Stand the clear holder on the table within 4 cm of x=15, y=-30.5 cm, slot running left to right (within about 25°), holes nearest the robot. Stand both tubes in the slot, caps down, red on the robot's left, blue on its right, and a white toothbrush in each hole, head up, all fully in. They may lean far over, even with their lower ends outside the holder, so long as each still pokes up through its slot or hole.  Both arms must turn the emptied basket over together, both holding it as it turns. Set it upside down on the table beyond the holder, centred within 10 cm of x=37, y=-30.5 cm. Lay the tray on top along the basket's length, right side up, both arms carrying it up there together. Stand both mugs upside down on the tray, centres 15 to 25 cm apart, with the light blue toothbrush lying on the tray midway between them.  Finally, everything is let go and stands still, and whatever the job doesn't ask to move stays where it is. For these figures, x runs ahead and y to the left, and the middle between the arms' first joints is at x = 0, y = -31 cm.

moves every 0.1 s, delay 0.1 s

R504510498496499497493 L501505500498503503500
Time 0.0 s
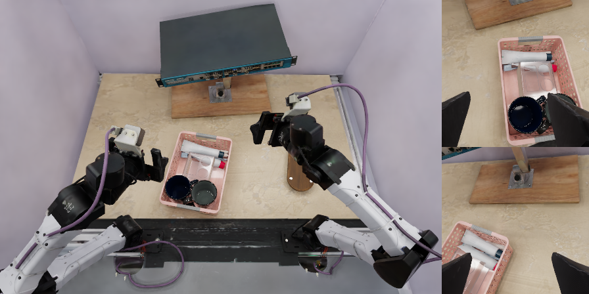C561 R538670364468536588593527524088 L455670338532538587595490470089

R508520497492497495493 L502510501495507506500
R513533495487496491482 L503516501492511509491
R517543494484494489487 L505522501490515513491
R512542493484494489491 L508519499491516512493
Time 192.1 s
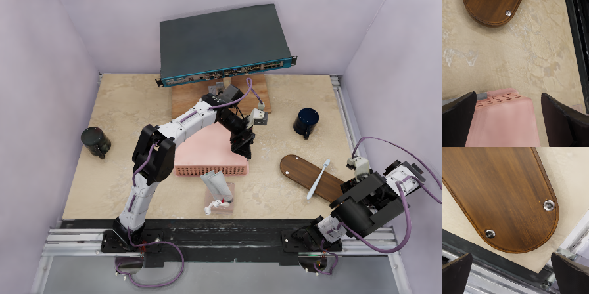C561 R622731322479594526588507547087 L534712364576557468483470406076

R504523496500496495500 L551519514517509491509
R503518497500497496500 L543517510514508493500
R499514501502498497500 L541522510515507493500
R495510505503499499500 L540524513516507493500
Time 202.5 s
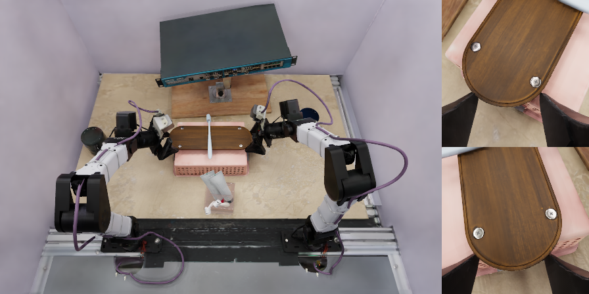C561 R528719377414549514521509597072 L461716374576549544549502413071

R493494506509494505500 L508502484499510493500
R496494506508494505500 L505501483498510493500
R498494506509494504500 L503501482498509494500
R499494506508494504500 L503501482497508494514
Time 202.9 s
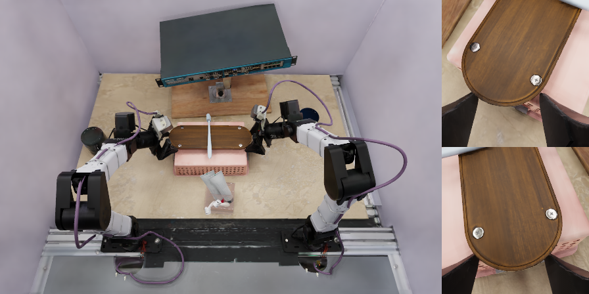C561 R528719377413547514520509598072 L460716375578546543546504412071

R500494507508495503500 L503501483497507495500
R502493507507496503517 L502500485497506495514
R503492508507497502517 L499498487497505496505
R510482509506498502513 L492488487497504496500
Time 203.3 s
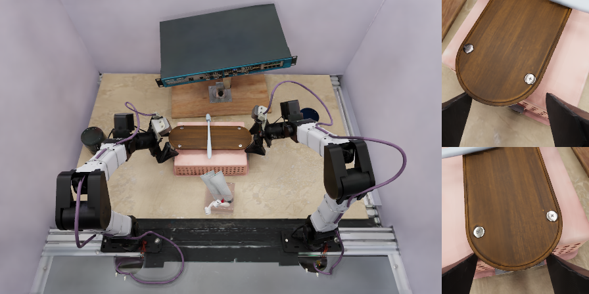C561 R528719377412545512517508598081 L461716373580545539543503410086

R516471510506498501500 L484478488497503497500
R521460512507499501500 L480467490498502497500
R521450514508499502500 L481458491500502498500
R514458510508498502500 L489467489500503498500
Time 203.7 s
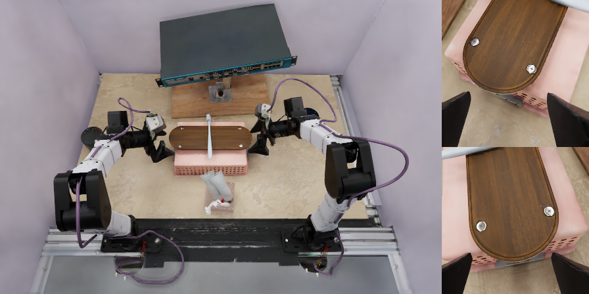C561 R531716377412546511517509598088 L457712372581545538543500409088

R508466506508498502500 L495479487499503498500
R504475504508498502500 L499491487499503498500
R503478506509499502500 L499494489499502498500
R503477508510499502500 L498493492
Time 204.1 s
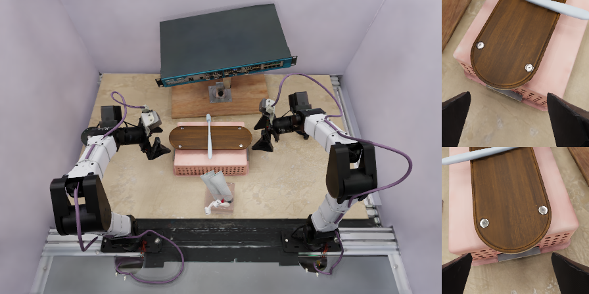C561 R534712377412546509516511598088 L455707371582545537541499409088

R503477509510499502500 L498492493
R502479509509499502500 L498492494
R502484508507499502500 L499494497
R500493505504500501500 L500496499
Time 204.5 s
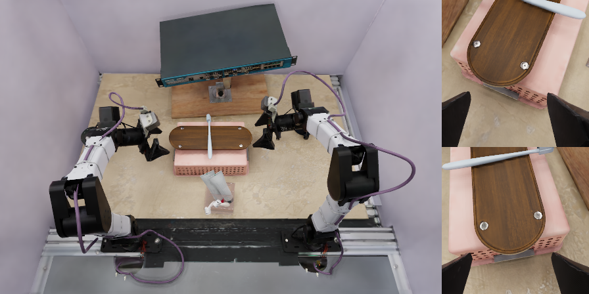C561 R534707379411544512515504599088 L455706369582544536540499409088

hold
R500502500
R500502500 L499499502
R500502500
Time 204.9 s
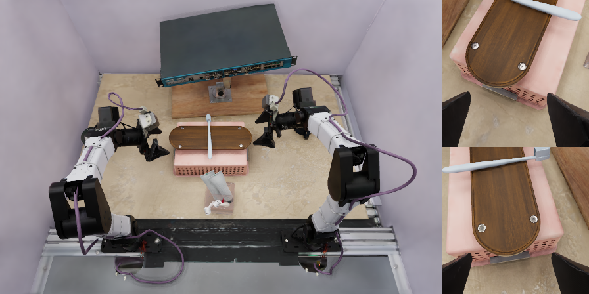C561 R534706380411543512515502599088 L455705369583543535540499408088

R500502500
R500503500
R500503499
R500503498
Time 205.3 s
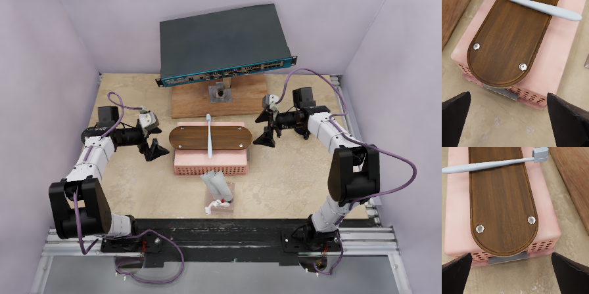C561 R534705380410543513515501599088 L455704369583543536540499408088

R500504498
R500504497
R507506499497505499500 L493503501499495500500
R513507501497509498500 L487505501498490501500
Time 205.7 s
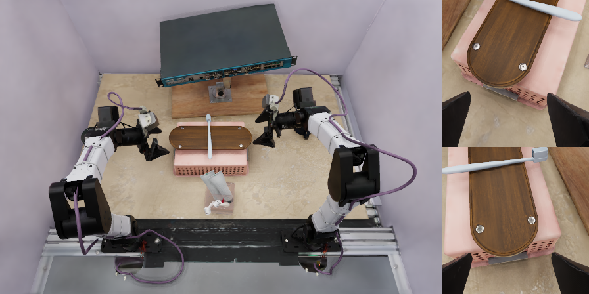C561 R534706380410543513515502599088 L455704369583543536540499408088

R523509504497517496500 L477508500497483502500
R532510510497523495500 L471513498495478503500
R536511512497527494500 L467518497494474503500
R538512514497529494500 L464520499493472503500
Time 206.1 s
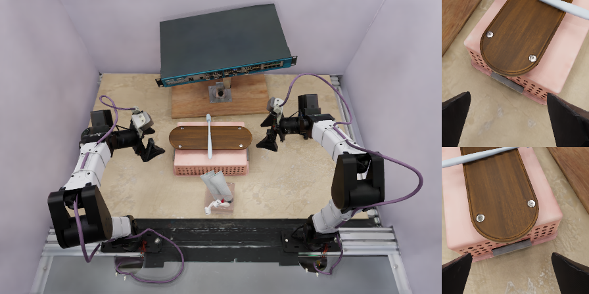C561 R540708378413545522528506596088 L449704369577544547552499415088

R538513514497531494500 L463522499493471503500
R539514514498531494500 L463521499494470503500
R540514514498532494491 L462521499495470503493
R541514514499532494491 L462521498495469503493
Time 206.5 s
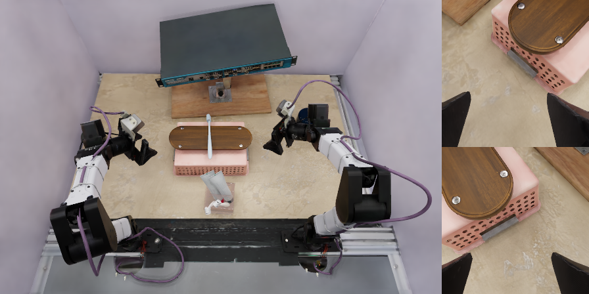C561 R549712378424549542552508585087 L439708368562547562572496431087

R542514514499532494485 L461520499495469503488
R542513513499533494492 L460521499495469503493
R543513514500533495487 L459521498496468503488
R544513513500533495492 L459521498496468503492
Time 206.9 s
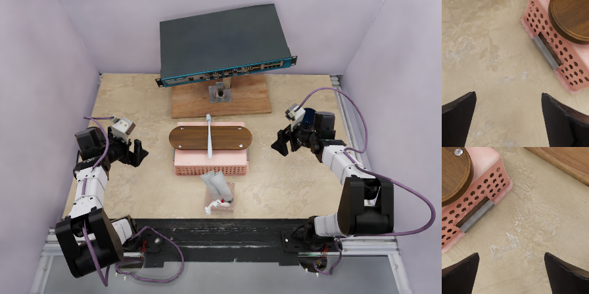C561 R559717378439554558573509568071 L429713367543551574588495452074

R545513514500533495487 L459520497496468503488
R545512514500534495492 L458518498497468503493
R545510514501534494487 L456518497497467503488
R546510514501534494492 L456519496498467503492
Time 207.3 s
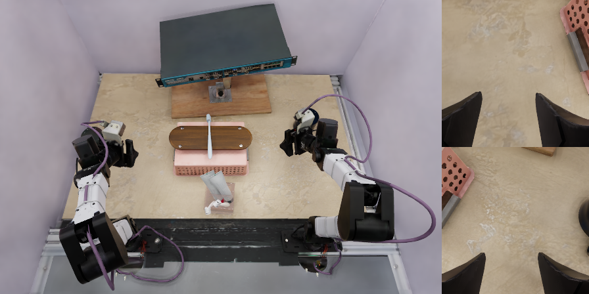C561 R569722379459558570589508545056 L419717365522555581597494478061

R547509515502534494492 L456517496498467503488
R547508516502535495500 L456516496499467504492
R546510517502535495500 L455515497499467504494
R544511517501533495500 L457515497499468503500
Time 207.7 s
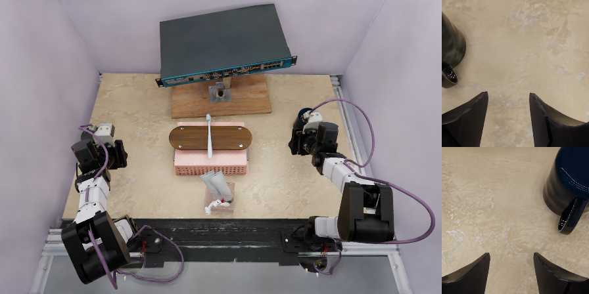C561 R578724381481559578598506519047 L409721364499557582600496504048

R537511514501527496500 L465514497499473503500
R530508512501522496500 L469512497499476503500
R525504511502517496500 L473510498500479503500
R522504510502515496500 L476510498500481503500
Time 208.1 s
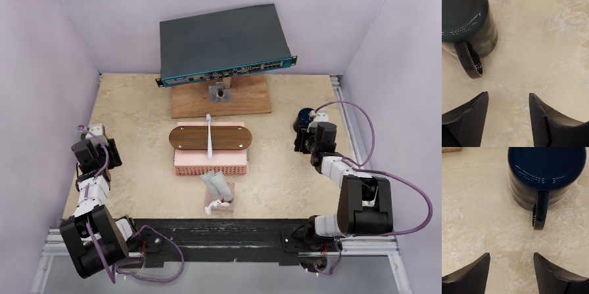C561 R585727383499560580600504498047 L401724364481559578597497526047

R519504509501513496500 L478509498500483503500
R517503509501511496500 L481507498501485503500
R514502508501509496500 L483507498501486503500
R512500508502507496500 L484507499501487503500
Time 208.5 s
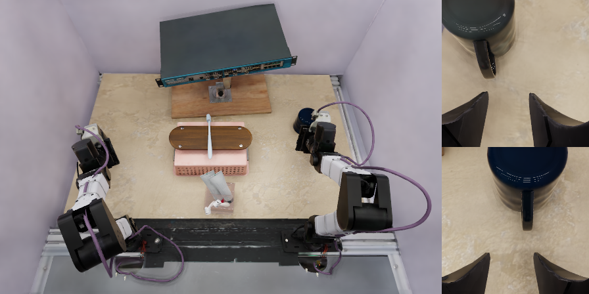C561 R588729384505561579599504491047 L396725364472560575593498537047

R511499508502506496500 L484507499501487503500
R510498508502505497500 L485507498501488503500
R510499507502505497500 L488505498501490503500
R508499506501504497500 L491503498501492503500
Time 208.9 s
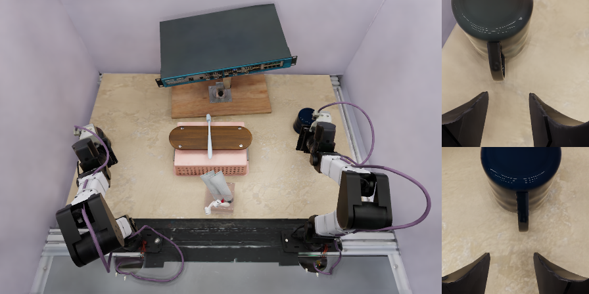C561 R589729384508560579599503488047 L393727364466560572590498544047

R506497506502503498500 L493503498501494502500
R504496505 L494503498501495502500
R502495505 L495503498501495502500
R500495504 L496504498500496502500
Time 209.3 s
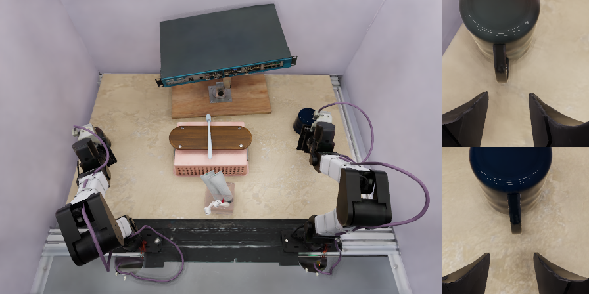C561 R591730385512560579599501485047 L392726364463559572588498547047

R499497503 L498504498500497501500
R499497502 L500502499
hold
hold
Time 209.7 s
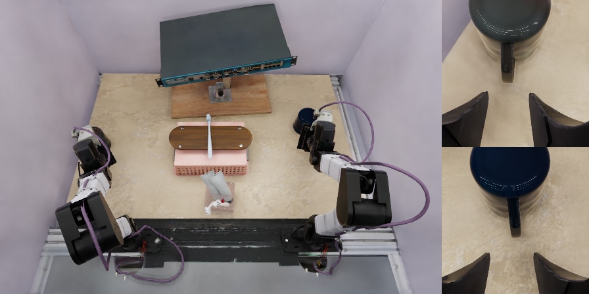C561 R591729386512559580599501484047 L391727364460558570587499550047

hold
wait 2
R503505507499496500500 L497505504500503500500
R507511514499493500500 L492510509500505500500
R507514519499492500500 L490514513499506500500
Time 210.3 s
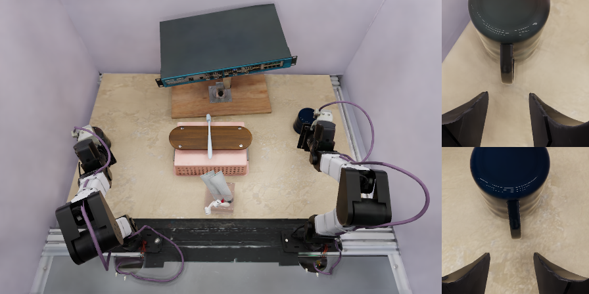C561 R591729387512559580599501485047 L391728364460558571587499550047

R506515520500492499500 L489515515500506501500
R501510520502493499500 L488507519502504502500
R500507522503494499500 L487501523504503503500
R500502516503496499500 L488495519504502503500
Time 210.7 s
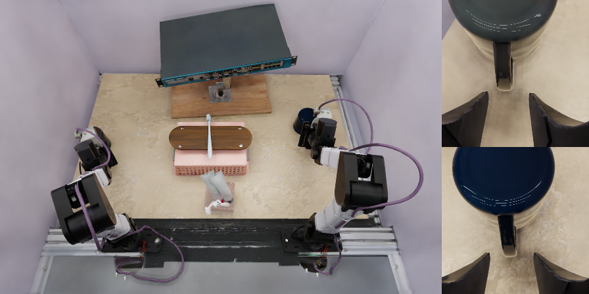C561 R593735392508561578599501488047 L390736366464562569588499547047

R500499510503497499500 L489489517505502503500
R500497504503497499500 L490485514505502503500
R500497502502497499500 L491486512504502503500
R500498501501497499460 L492488510503502503460
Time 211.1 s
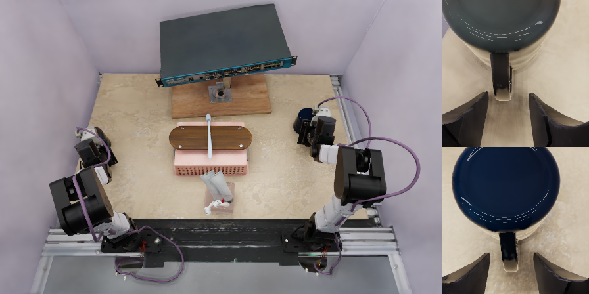C561 R593735395508560580599501489047 L389737368464561570589499546047

R500500500501498499460 L492489509503502503460
R500500500501498499466 L493491507502501502466
R500500500501499500489 L495494505502501501487
R500500500501499500489 L496494505502500501487
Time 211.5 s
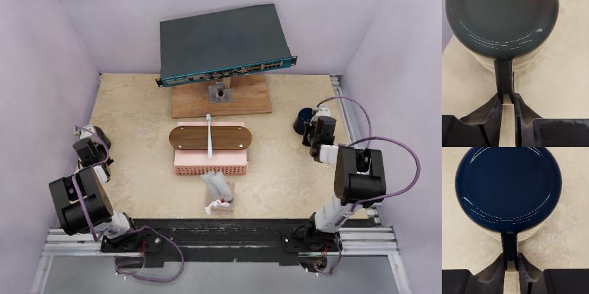C561 R593735395507560580600500491012 L388735369464560571589500545014

R500500500501500500489 L497494504502500501487
L498495504
L498495504
L498495504
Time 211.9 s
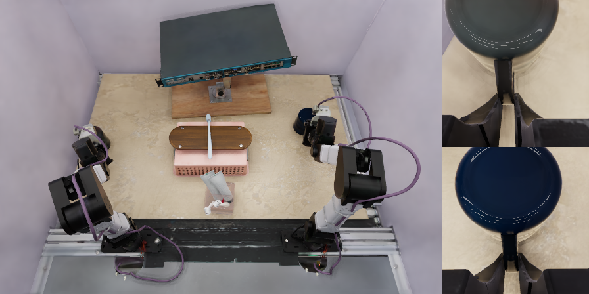C561 R594735395507560580600500492012 L387735370464560571589500545014

L498495504
R499488499 L499483503
R499476499 L500472503
R493463493500497500490 L511462502502504501490
R486450488500495500490 L522456502503508501490
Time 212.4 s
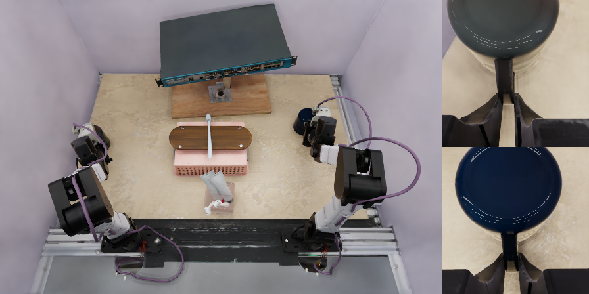C561 R593735394506560579600500492012 L387733370465561571589500545014

R477444486501492499490 L535460501503513501490
R472442487503490499490 L545470501501517499490
R466446486504487498490 L550478500499519498490
R473458492504490499490 L537488498498514498490
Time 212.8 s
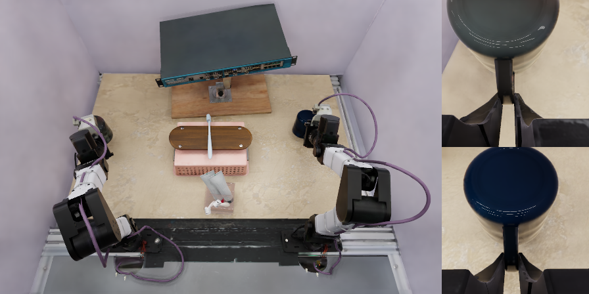C561 R589725387502563578600500497012 L395720371471557577593500536014

R468455487504488498490 L541480500498516498490
R461452482504486498490 L548471501498519498490
R456449478504484497490 L553464503499521498490
R456445480506484497490 L554461503501521498490
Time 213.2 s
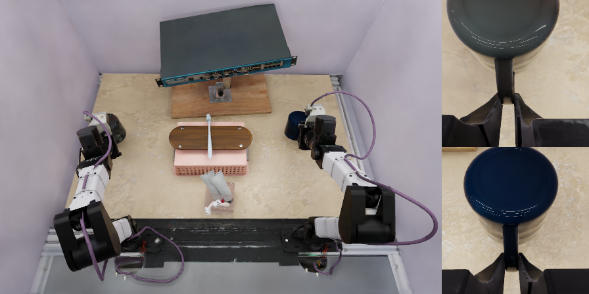C561 R579719381493564577600500509012 L407716371484561578598498521014

R461448483506486498490 L548467500500518497490
R475460490505491498490 L532482495498512498490
R475464488505491498490 L533484494497512498490
R473463486505490498490 L535482494497513499490
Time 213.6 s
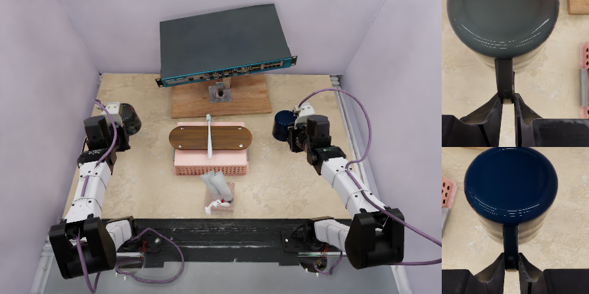C561 R568710375483563576597498523012 L419706373499560580600497504014

R466457483506487498490 L543475495498515499490
R474457490507490499490 L534477498500512499490
R473456493508490500490 L534479496501512499490
R470459492507489500490 L535483494500512499490
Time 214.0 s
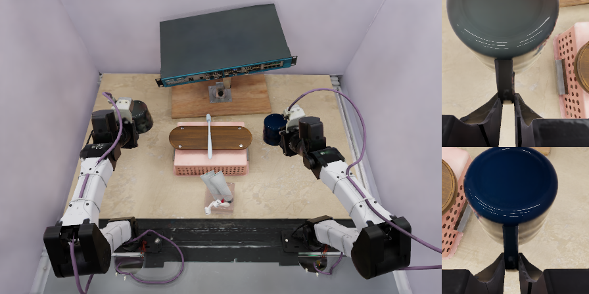C561 R559706369474563573594498535012 L429701373509562578600496492014

R462460488507486500490 L543482492500515500490
R469462491507489501490 L535483495501512500490
R469463496507490502490 L534485495502512500490
R466465500506489503490 L535489493502512500490
